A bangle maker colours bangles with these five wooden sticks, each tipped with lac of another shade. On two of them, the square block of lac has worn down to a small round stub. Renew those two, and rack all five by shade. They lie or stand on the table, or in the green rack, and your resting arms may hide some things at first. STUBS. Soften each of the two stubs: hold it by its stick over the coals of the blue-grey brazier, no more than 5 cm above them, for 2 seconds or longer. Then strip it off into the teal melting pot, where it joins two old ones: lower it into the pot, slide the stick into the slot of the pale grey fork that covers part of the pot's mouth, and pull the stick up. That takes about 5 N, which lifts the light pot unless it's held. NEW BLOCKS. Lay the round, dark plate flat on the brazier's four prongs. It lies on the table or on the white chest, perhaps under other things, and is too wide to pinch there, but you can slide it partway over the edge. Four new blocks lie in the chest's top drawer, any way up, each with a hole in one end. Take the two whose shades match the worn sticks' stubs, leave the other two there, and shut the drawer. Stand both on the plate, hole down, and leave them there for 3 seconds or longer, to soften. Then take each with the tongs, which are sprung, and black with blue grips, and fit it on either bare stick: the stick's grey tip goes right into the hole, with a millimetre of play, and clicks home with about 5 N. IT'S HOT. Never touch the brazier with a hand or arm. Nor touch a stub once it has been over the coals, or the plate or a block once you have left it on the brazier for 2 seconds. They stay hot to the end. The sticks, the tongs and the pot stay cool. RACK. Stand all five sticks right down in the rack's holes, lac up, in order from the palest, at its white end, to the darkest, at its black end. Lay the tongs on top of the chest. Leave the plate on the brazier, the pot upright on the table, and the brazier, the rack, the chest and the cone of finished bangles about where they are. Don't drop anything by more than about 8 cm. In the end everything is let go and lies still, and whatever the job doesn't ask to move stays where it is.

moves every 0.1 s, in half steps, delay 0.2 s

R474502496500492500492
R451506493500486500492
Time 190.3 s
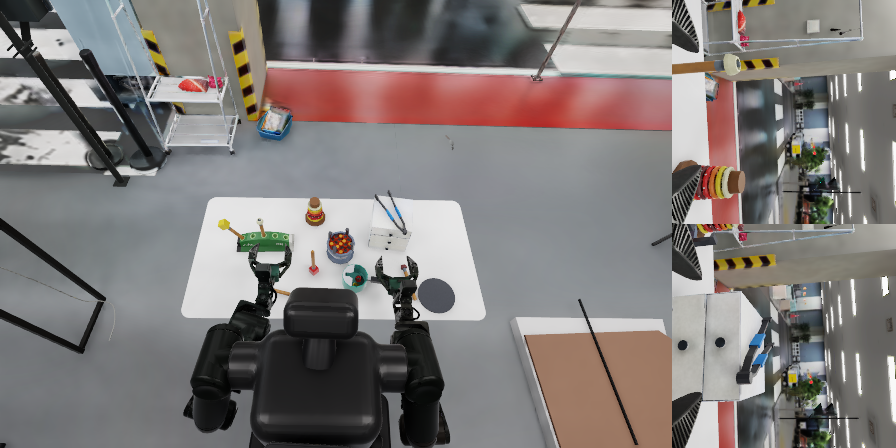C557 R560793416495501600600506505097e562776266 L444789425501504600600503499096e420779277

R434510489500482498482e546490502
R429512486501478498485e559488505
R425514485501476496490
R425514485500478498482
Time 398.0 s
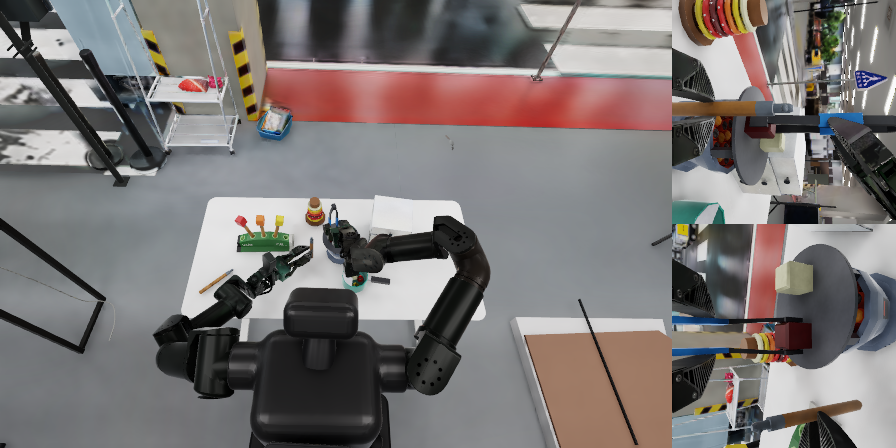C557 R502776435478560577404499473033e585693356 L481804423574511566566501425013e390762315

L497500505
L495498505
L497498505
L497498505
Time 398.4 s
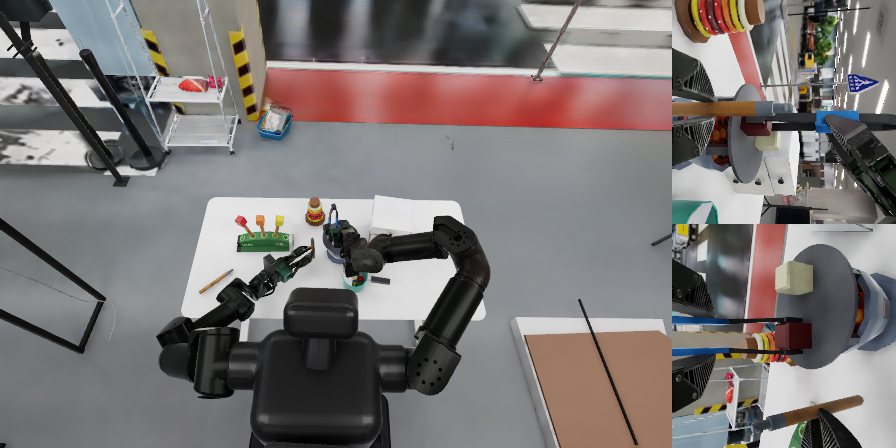C557 R502776435478560577404499473033e585693356 L482804422574508567567500426013e392763314

L497500503
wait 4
R500486498
R500472498
R500452500
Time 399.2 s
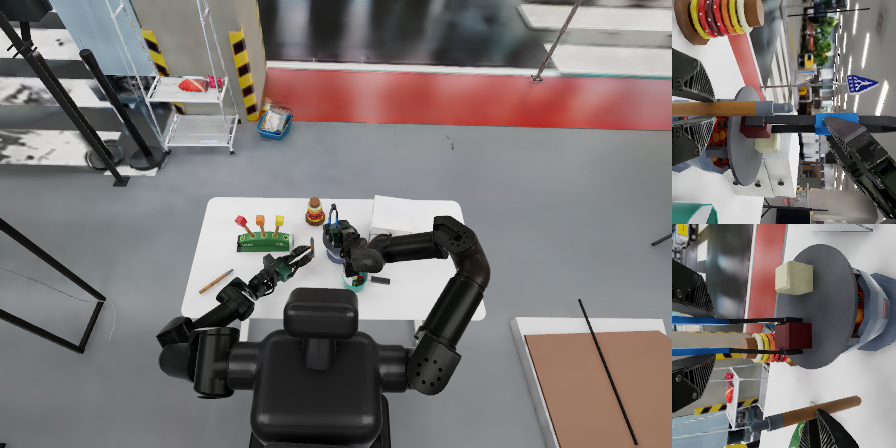C557 R502776435478560577404499473033e585692356 L481804423574508567567500426013e392763314

R497436505
R473424500
R452420488
R431414479504496501490
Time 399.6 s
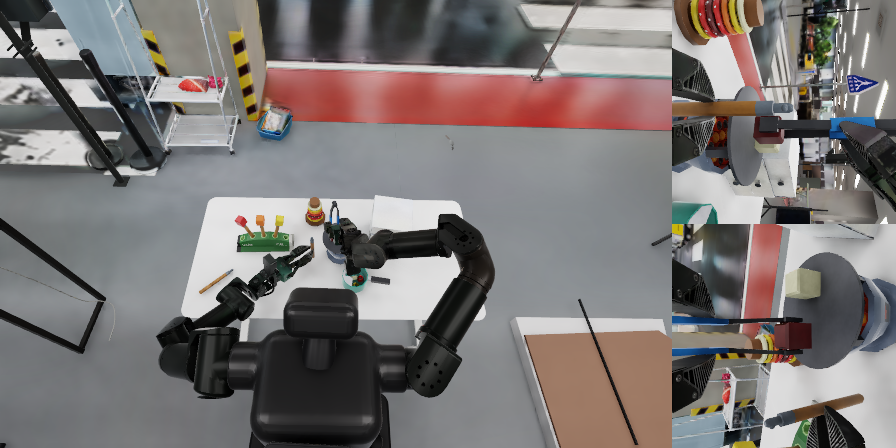C557 R502770433479562576404499473033e586688355 L481804423574508567567500426013e392763314

R429414475
R433428476504496499490
R444446480e477488507
R457458483e485496506
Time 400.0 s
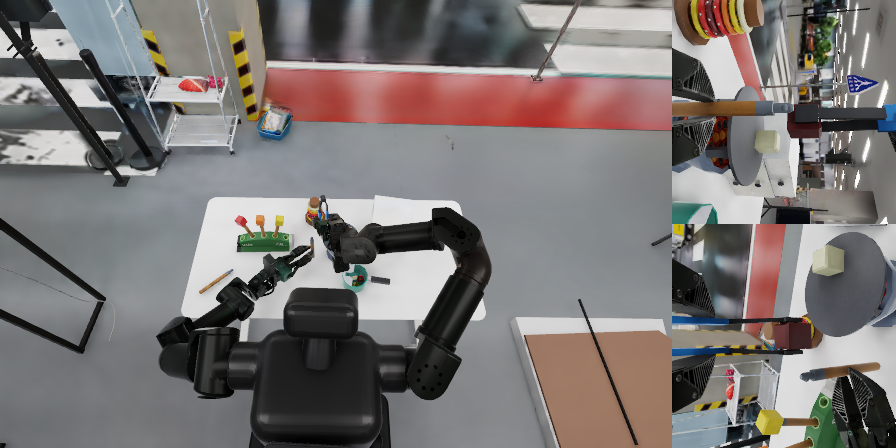C557 R491757429479562575404500473033e581682355 L481804423574508567567500426013e392763314

R473472492
R478478493502496501490
R477480491
R475476491
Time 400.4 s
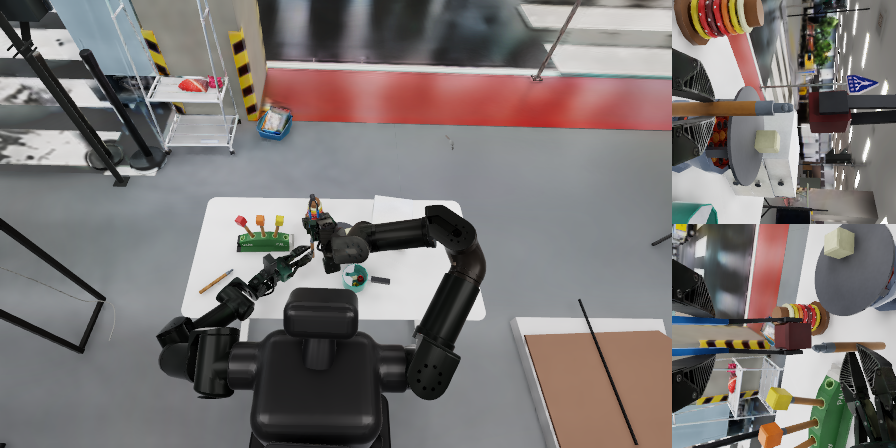C557 R484752425478562575404501471033e577681357 L481804423574508567567500426013e392763314

R483486496
R492494500
R496502501
R498506500
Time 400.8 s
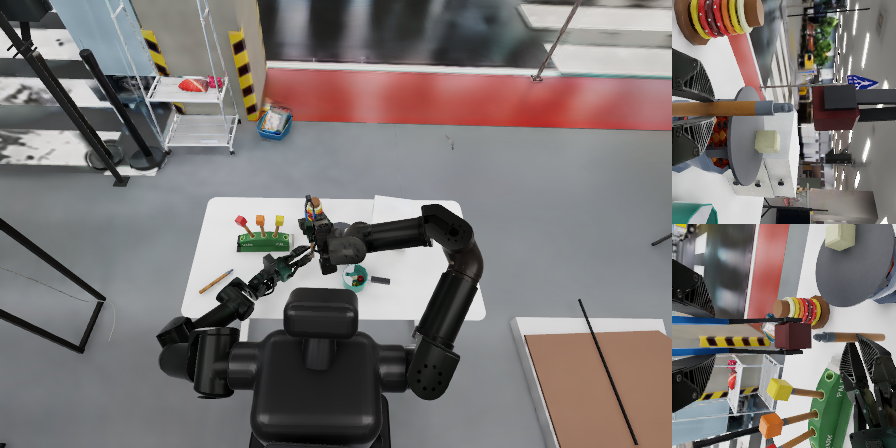C557 R481751424477562575404501470033e575681357 L481804423574508567567500426013e392763314

R496506501
hold
R497494503
R497488503
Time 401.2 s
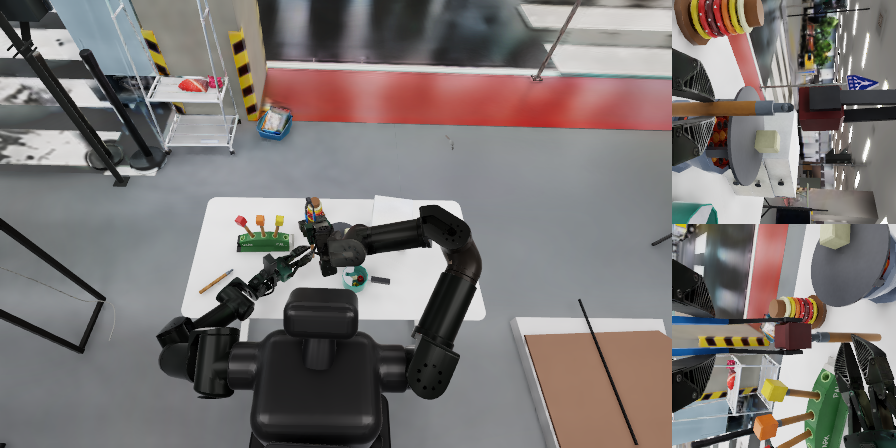C557 R481754424477562575404501470033e575682358 L481804423574508567567500426013e392763314

R497488503
R497488503
R497488503
R497490503
R498492500
R498494500
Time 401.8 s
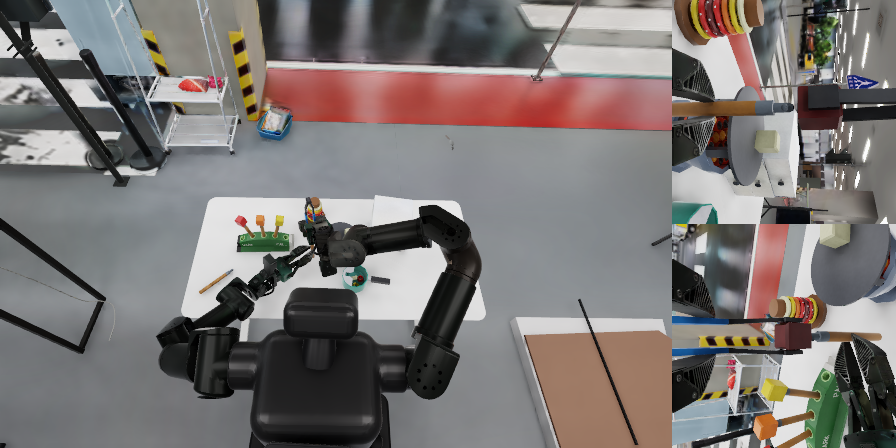C557 R481754424477562575404501470033e575682358 L481804423574508567567500426013e392763314

hold
hold
hold
hold
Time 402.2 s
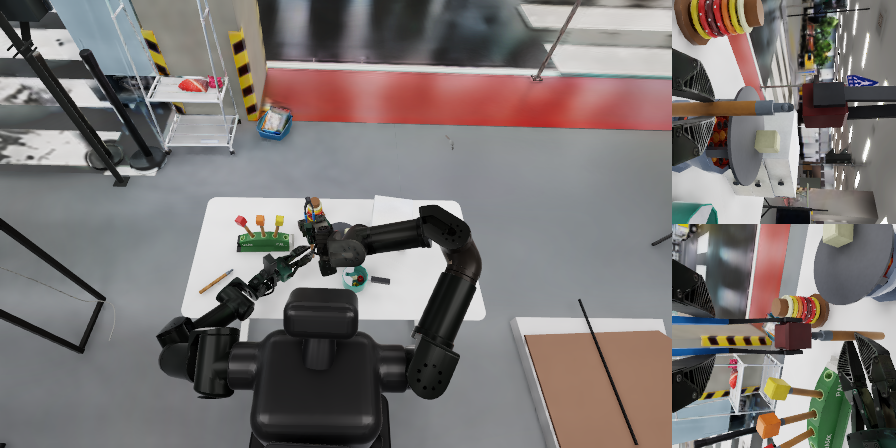C557 R481753424477561576405500470033e575682358 L481804423574508567567500426013e392763314

R502504500
R504506499500500502490
R505516497
R503524497
R501526496
R500524498
R500524498
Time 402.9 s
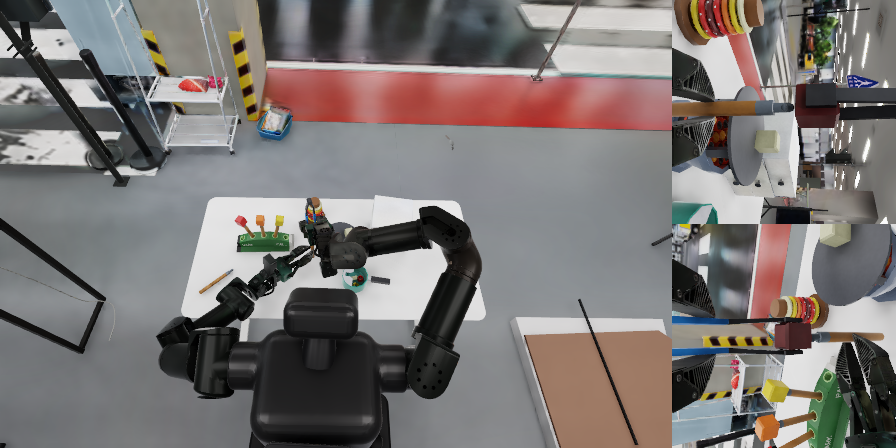C557 R481755424476560576404500471033e575683358 L481804423574508567567500426014e392763314

R500524498
R502518500
R504520499 L504494501
R504522499 L504492501
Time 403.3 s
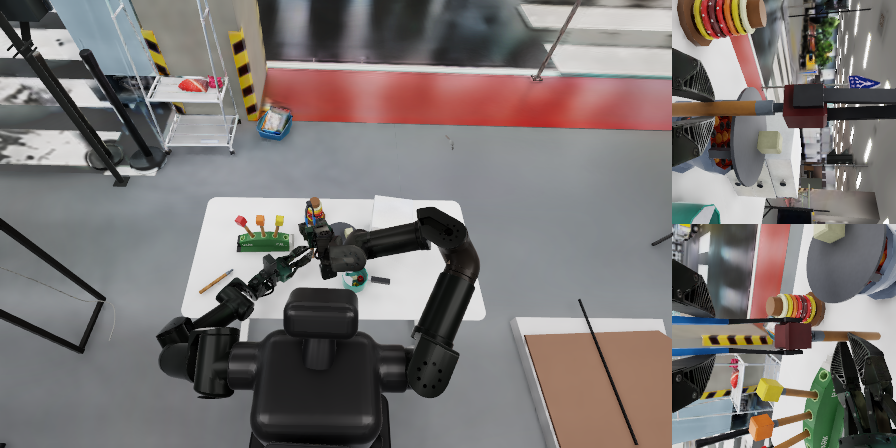C557 R481758424476560576405500470033e575685359 L481805423573509567568500426014e392763314

R504522499 L504492501
R501514498 L502494501
R500504498
R501504498
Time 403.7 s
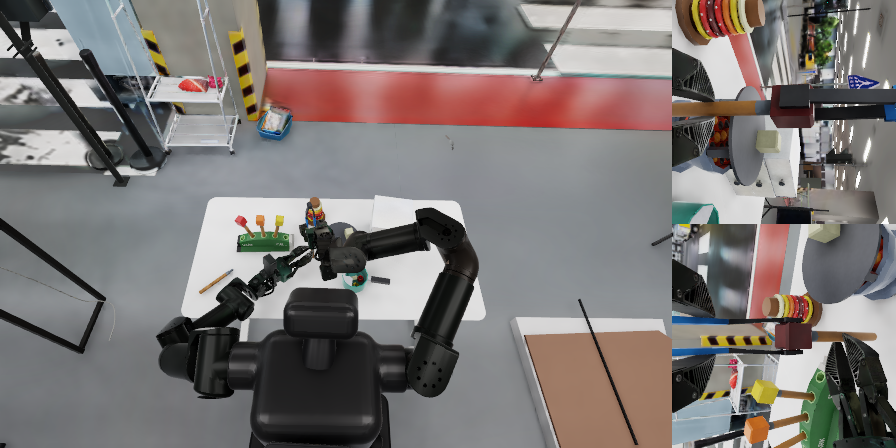C557 R481760424476560576405500470033e575686359 L481805423574509567567500426014e392763314

R501504498
R500506498
R500506498
R501506498
R501506498
R500506498
R500506498
R501506498
R501504498
R500504498
R500504498
R500504498
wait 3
R501502498500500500514
R501502498500500500507
R500500498500500500506
R497486507 L497514497
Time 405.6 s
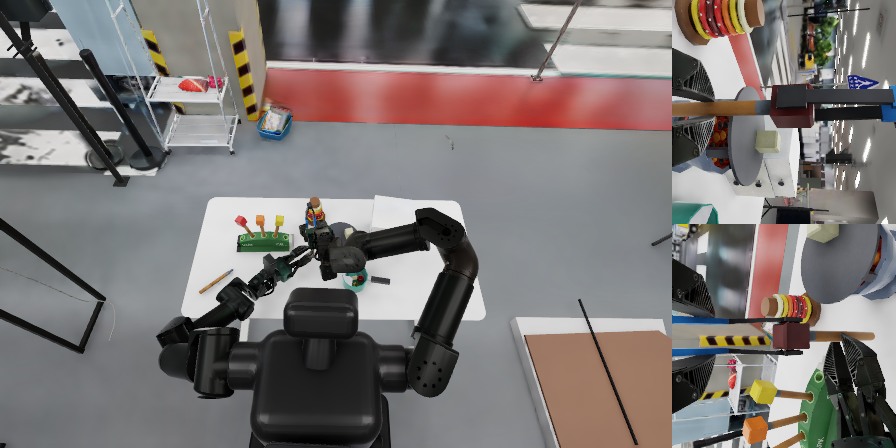C557 R482762423476561575405500470037e575687359 L481803423574508567567500426014e392763314

R497486507 L497514497
R499490506 L497510497
R501480504 L498508499
R501468504 L498504499
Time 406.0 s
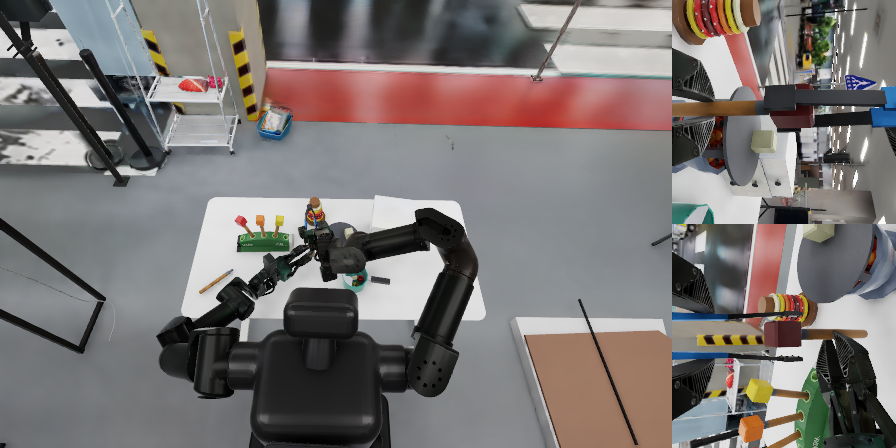C557 R481761423476561575405500470041e575686359 L482803423574508567567500426013e392763314

R500462502
R498462500
R500456500
R500450500
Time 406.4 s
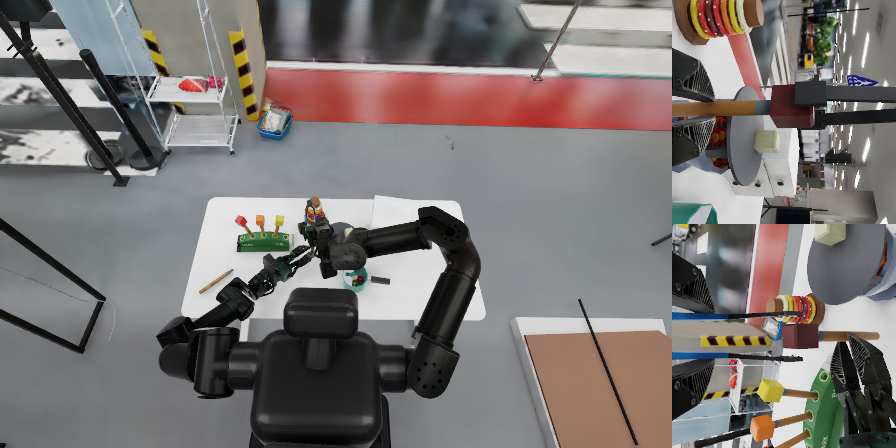C557 R481756424476561576404500470041e575684358 L481804423574508567567500426013e392763314

R499466502
R498486500
hold
hold
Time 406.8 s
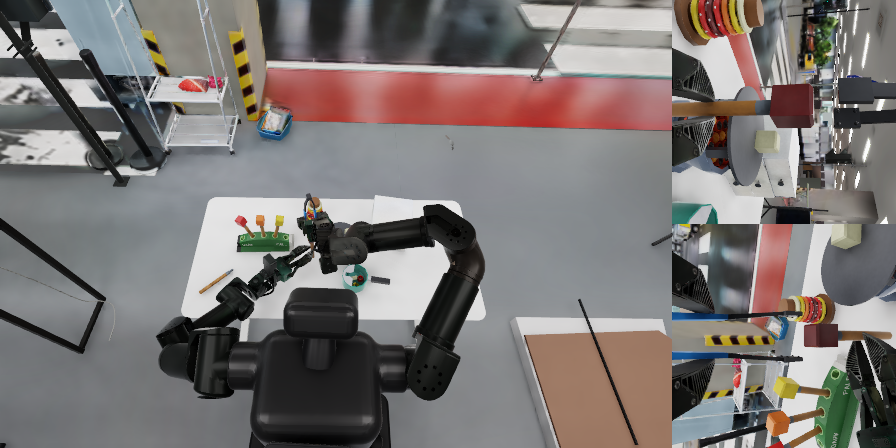C557 R481749424476561576405500470041e577680356 L481804423574508567567500426013e391763314

R523498509 L476498503500494498490
R543496519502502501500 L452494507497488495490
R560504527 L434492509496482493490
R561518525 L430490508498482492490
R563520524 L430492506498482492490
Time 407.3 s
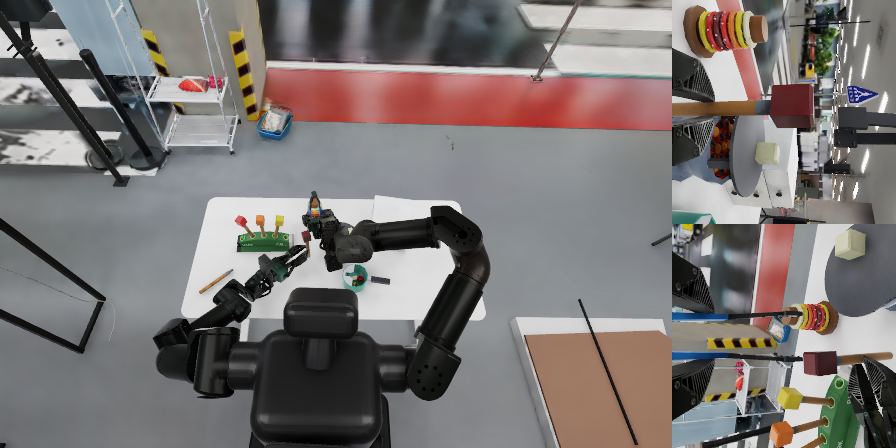C557 R487748427476560577404499471041e580680355 L475804424570508571572497430013e390762312

R563524524500504500500 L428492508498480492490
R564528526 L430490508498482492490
R563536524e540530485 L428492506498482492490
R544526514e526526490 L452494505499488494490
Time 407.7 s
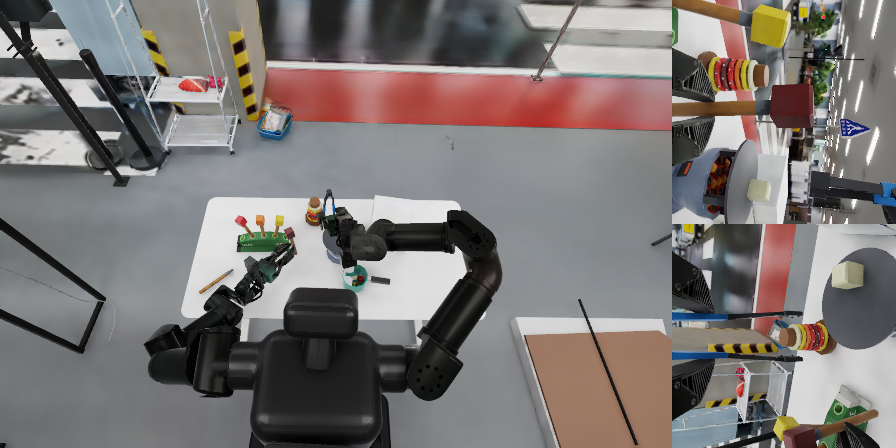C557 R499752432477559577404499472041e589683351 L460802425559505580580491441013e386760307

R540526511 L454494504499488494490
R542526515500502500500 L438488508498484492490
R558536521 L424490507498480492490
R536526512 L454492504499488496490e496500481
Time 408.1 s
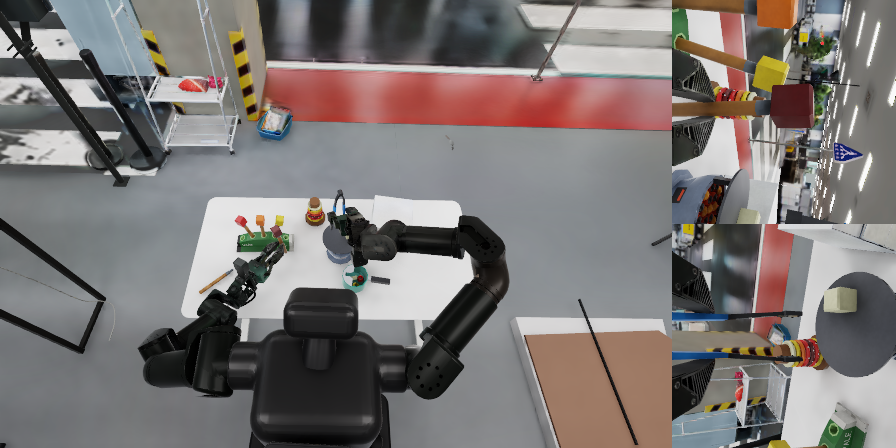C557 R508757435477559578404499472041e594687348 L449801427551504586586486450013e383759304

R528520508 L456494504499488496490
R522520507 L438490508498482492490
R528524508 L426492509498480490490
R519518504 L452492505499488494490
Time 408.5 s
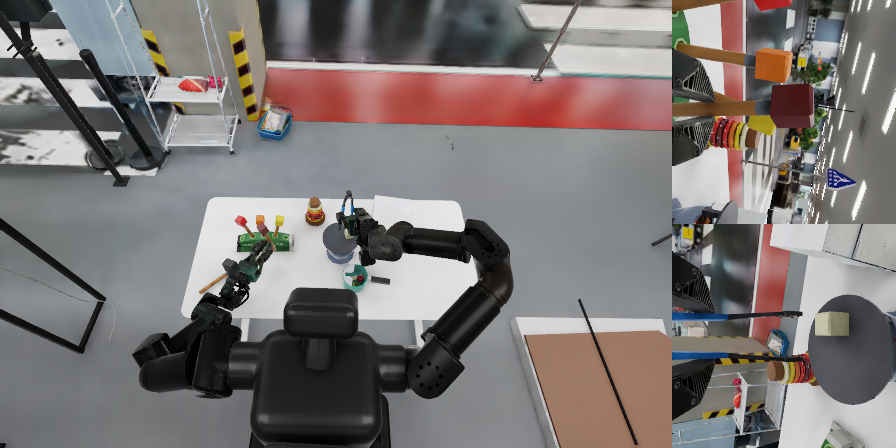C557 R515761438478559578404499473041e597689347 L437800428541503591590482460013e382758301

R509510502 L452494507499486496490
R502504500 L437492510499482494490
L427490513498480492490
L450492507499488494490
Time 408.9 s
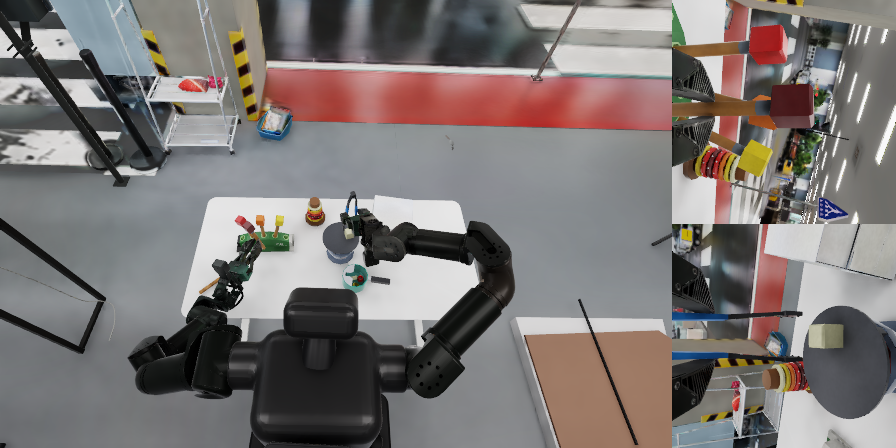C557 R518763439478559578404500474041e599690346 L425799430530503595593477472013e380757299

L454494513499486494490
L441496520496480493490
L430494524496478493490
L457496516499486496490
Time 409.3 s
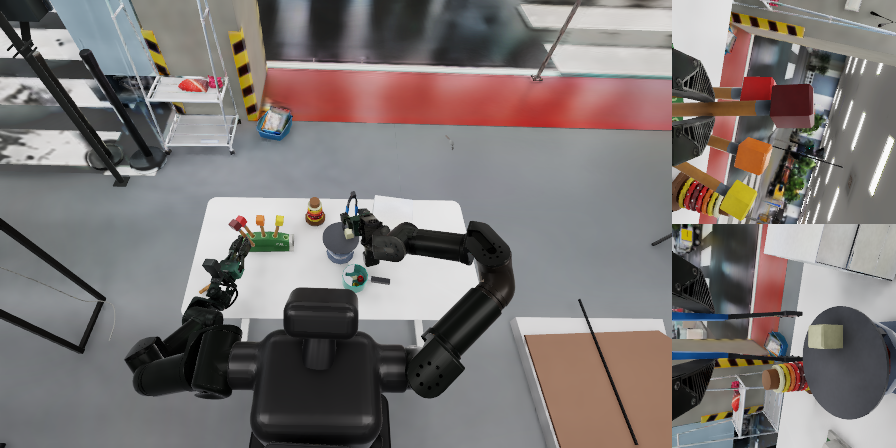C557 R518763439478559578404500474041e599690346 L413798432518504598594472484013e379756298

L458498524499486494490
L454500533498482490490
L452496534498480492490
L470496523499488494490
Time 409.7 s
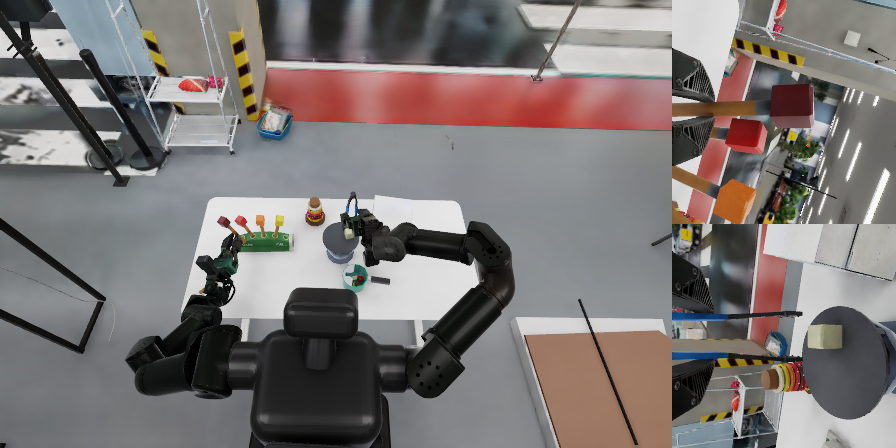C557 R518763439478559578404500474041e599690346 L403798436507506600594467496013e380756299

L480500521497490495490
L481502525496488493490
L487500524499490494490
L495504513
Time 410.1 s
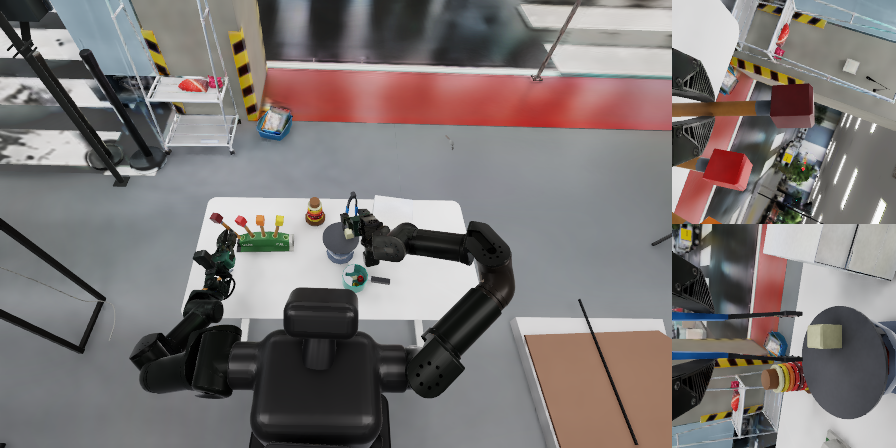C557 R518763439478559577404500474041e599690346 L397799441497509600592462506013e382758301

L501510504
L504514501
L504512501
L505510503
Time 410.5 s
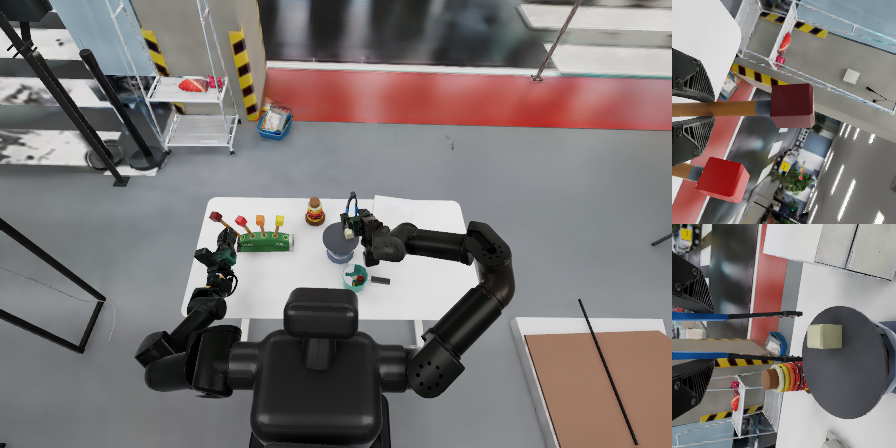C557 R518763439478559577404500473041e599690346 L396801443494510599592461509013e384760303

L505510503
L502506501
hold
hold
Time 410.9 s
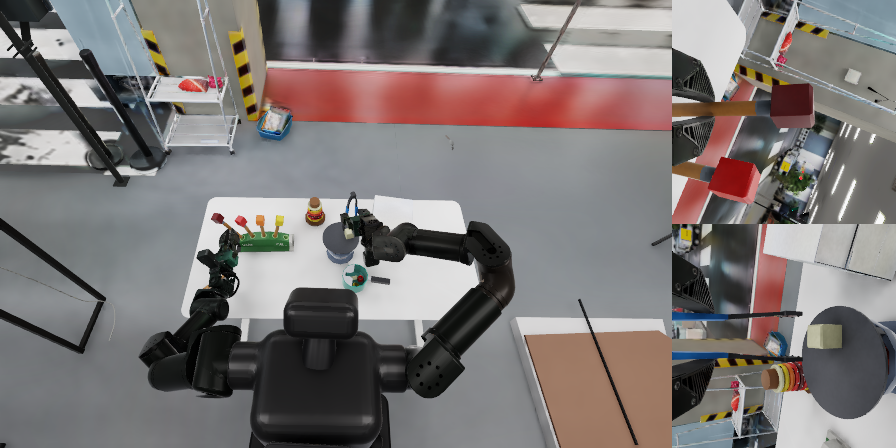C557 R518763439478559577404500473041e599690346 L397803443494510599592461509013e386762303

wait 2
L500498502500502498490
L500500502
L502504501
L506510501
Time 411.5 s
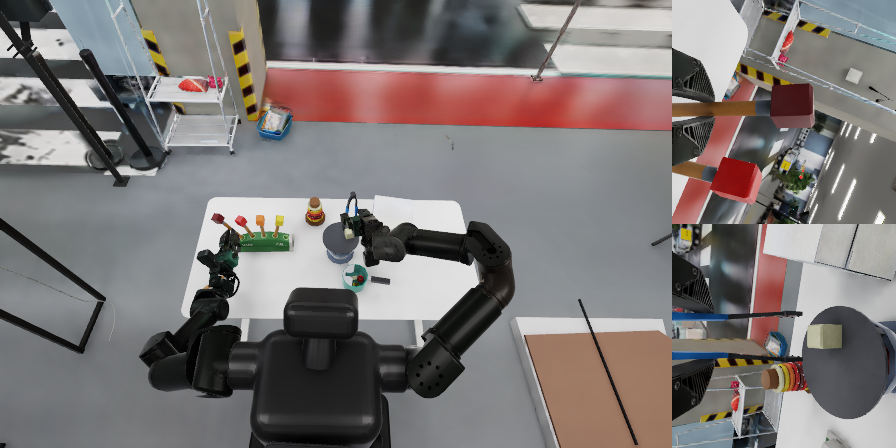C557 R518763439478559577404500473041e599690346 L398803443495510599591460509013e386762304

L506514501
L506514501
L506514501
L506512499
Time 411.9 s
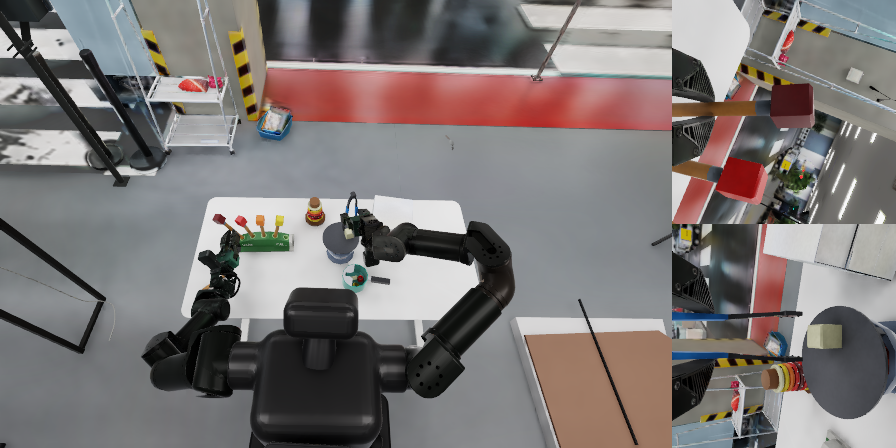C557 R518763439478559577404500473041e599690346 L398805444495510599591460509013e387763304

L502508500
hold
hold
hold
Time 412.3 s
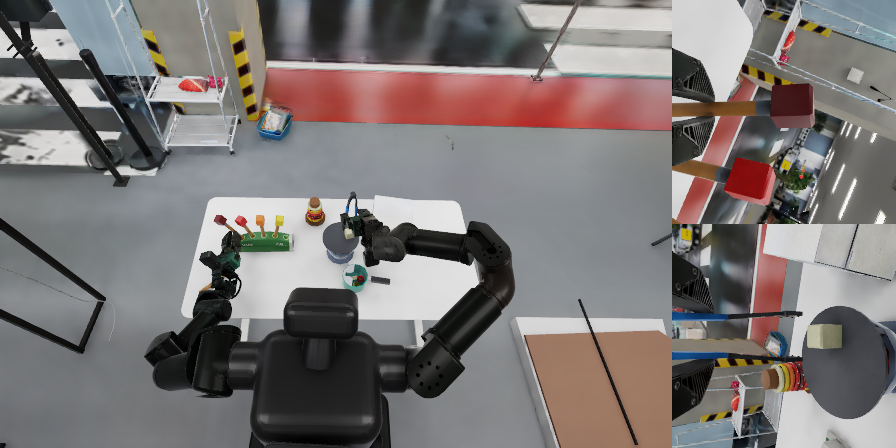C557 R518763439478559577404500473041e599690346 L399806444495510599591460509013e389764304

L506512499500500498508
L510520500
L508516500
L506514501
L506514501
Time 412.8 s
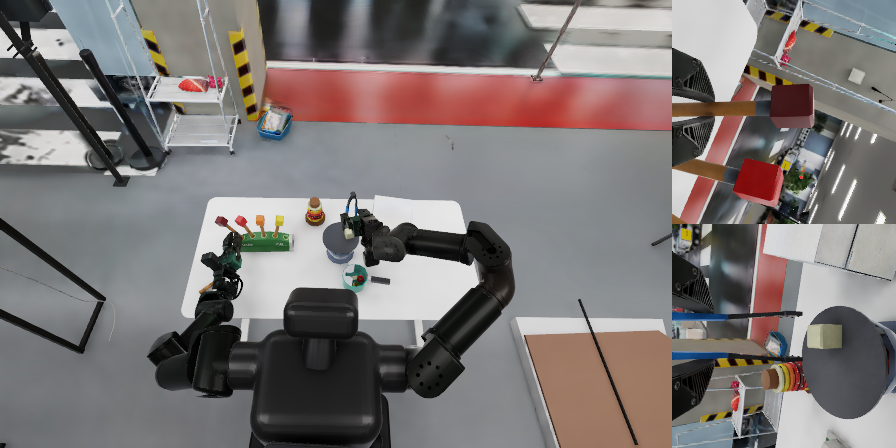C557 R518763439478559577404500473041e599690346 L400809443495510599591460509014e390765305

L508516500
L506510501
L506512501
L506512501
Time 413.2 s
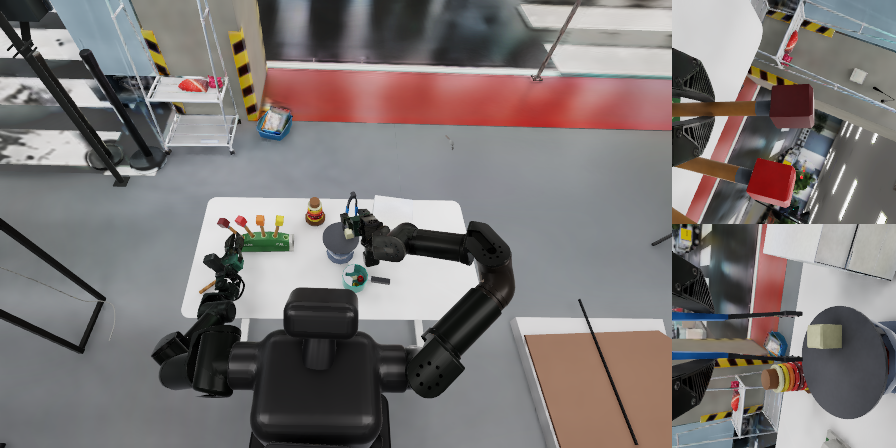C557 R518763439478559577404500473041e599690346 L401811444495510599591460509014e392766305

L506514501
L504508499
hold
hold
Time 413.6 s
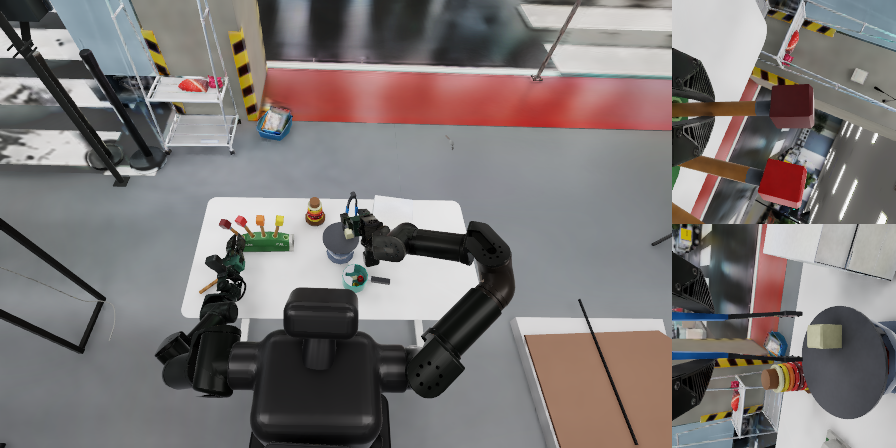C557 R518763439478559577404500473041e599690346 L402814444495510599591460509014e394767306

hold
L502500500500500500518
L502500500500500500518
L500502500500500500514
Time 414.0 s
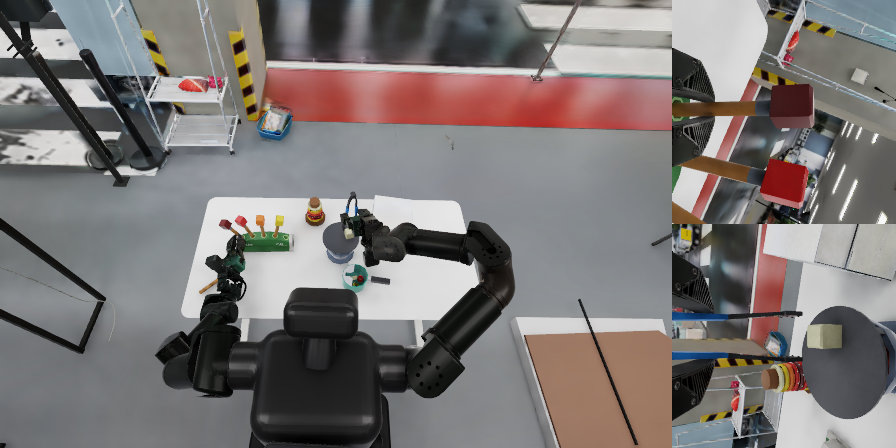C557 R518763439478559577404500473041e599690346 L402814444495510599591460509015e394767306

L500500500500500500506
hold
hold
hold
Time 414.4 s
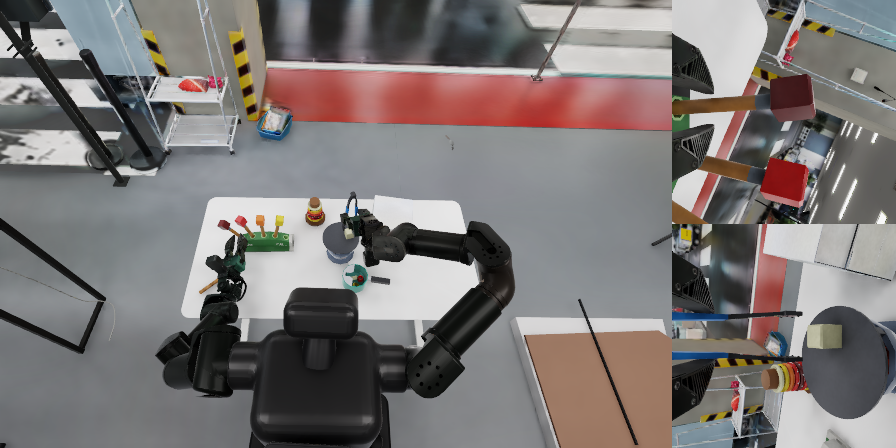C557 R518763439478559577404500473041e599690346 L402814444495510599591460509031e394767306

hold
L501498479
L502496456
L502498438
L503496432
L499504453491510506500
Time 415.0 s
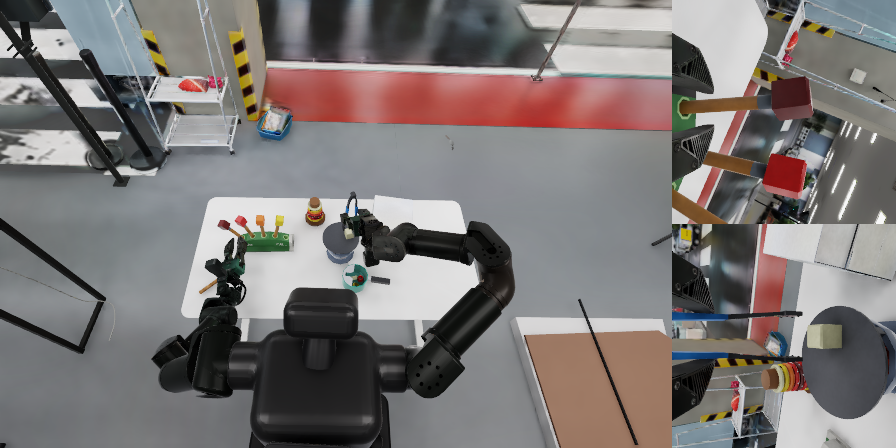C557 R518763439478559577404500473041e599690346 L403813438494510599591460509031e391766302

L497512478484520512500
L488510493481522517500
L488512493480524519500
L488510493478524519500
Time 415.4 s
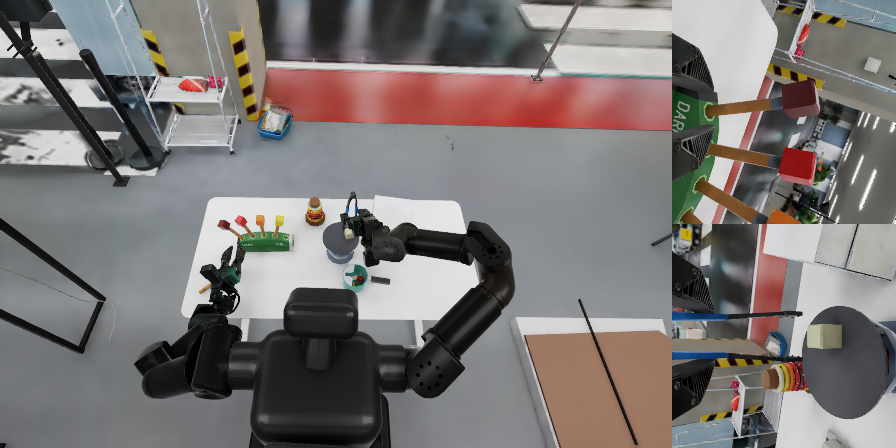C557 R518763439478559577404500473041e599690346 L402814430502517598594465504031e383759297

L487508495478524519500
L489504496477524518500
L485504495477522518500
L484500493478522519505
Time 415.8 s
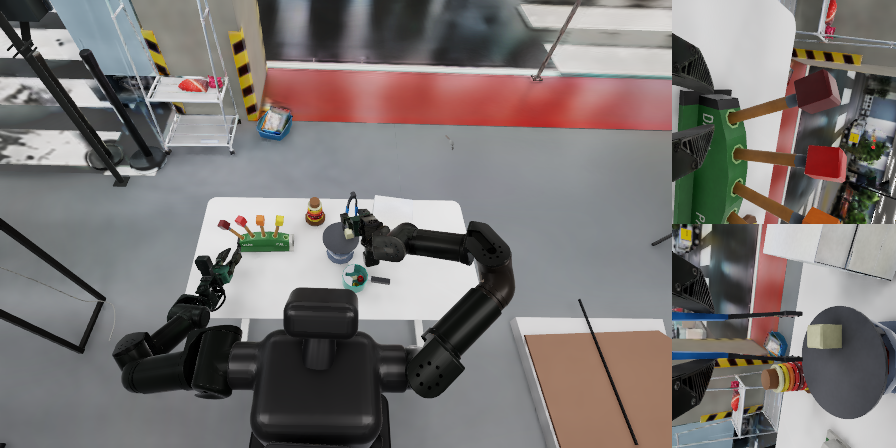C557 R518763439478559577404500473041e599690346 L400818428516535592597478492031e373747299

L482502492478522519505
L484498491477522518505
L481496490477522518500
L481492488477522518500
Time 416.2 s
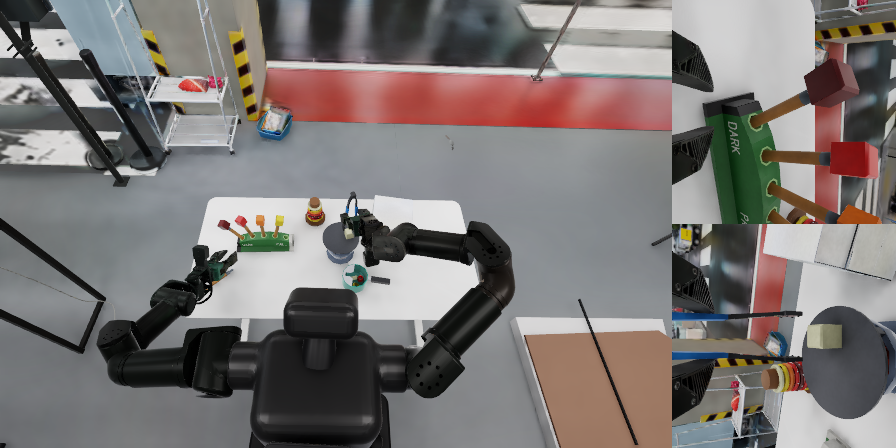C557 R518763439478559577404500473041e599690346 L397820426524554581597488479035e368737303

L480492484477522518500
L481490482477522518500
L481488482475520518500
L483486481477520518500
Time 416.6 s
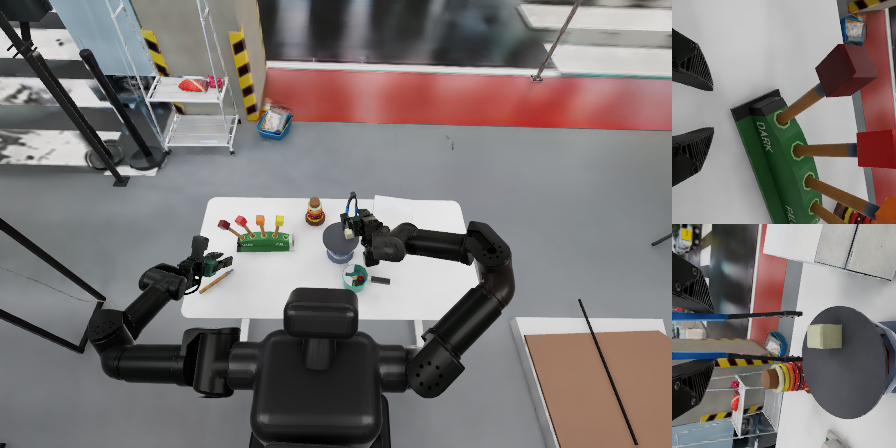C557 R518763439478559577404500473041e599690346 L393821421528571565593495464037e366730306

L488484482477520518500
L491488478475518518505
L494486481477518518505
L493486479477518518500
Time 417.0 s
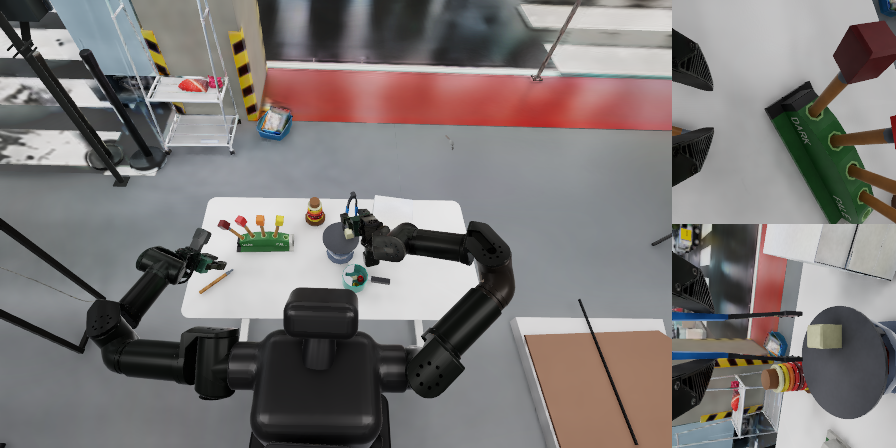C557 R518763439478559577404500473041e599690346 L389820414525586545587500451037e366728311

L495488477475518518500
L499488476475518518500
L501488477475518518500
L504492489486510509500
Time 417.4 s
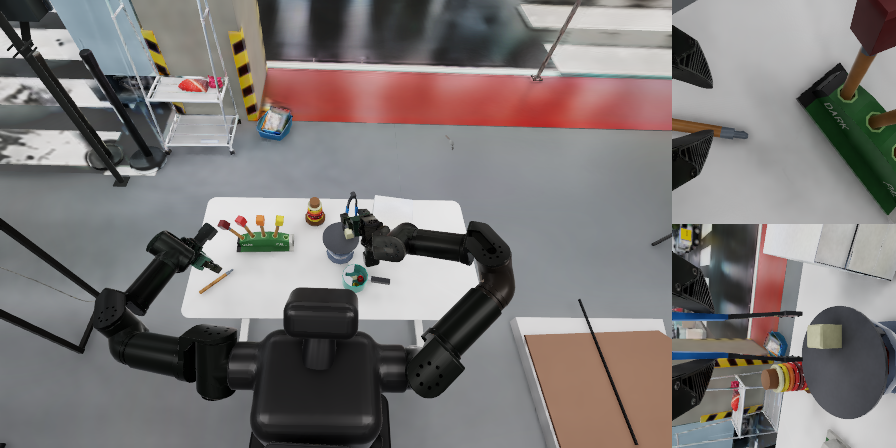C557 R518763439478559577404500473041e599690346 L385819408517595525580502440041e369728318

L504494491488508509500
L496498481483510514500
L503498485484510512500
L503500487486508511500
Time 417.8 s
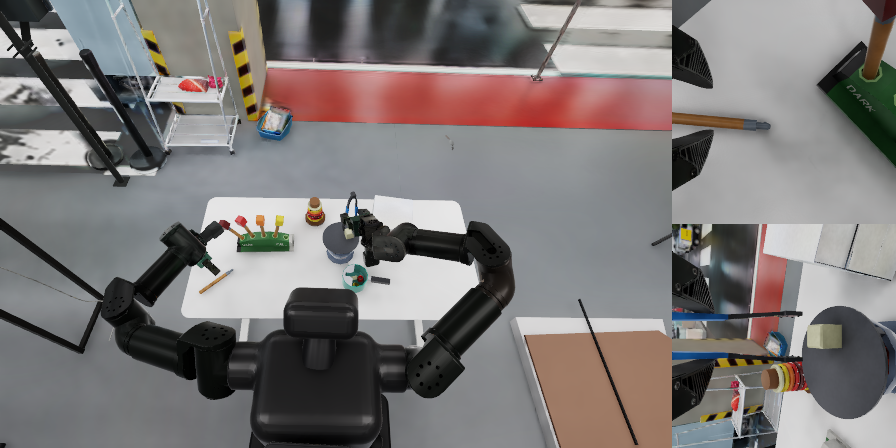C557 R518763439478559577404500473041e599690346 L384818404508599511575501433041e371727324

L499500488487508513500
L501502487486508511500
L500502492491504506500
L499502494494504508500
